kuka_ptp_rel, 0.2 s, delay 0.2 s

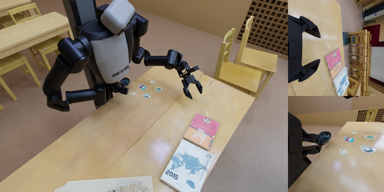R joints 23 -32 53 -122 -74 46 -24, -69 119 29, -23 73 -64, 19 -61 -77, 7. L joints 8 7 20 -116 -13 48 -44, 475 334 84, 77 -23 -60, -27 -96 4, 92. Camera 720 -579 1017, -43 53 -73, 78 63 0

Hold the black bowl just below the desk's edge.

R: PTP_REL {A1 0.44, A2 0.60, A3 1.06, A4 0.79, A5 1.78, A6 -0.66, A7 0.34}
R: GRIP(0.0)
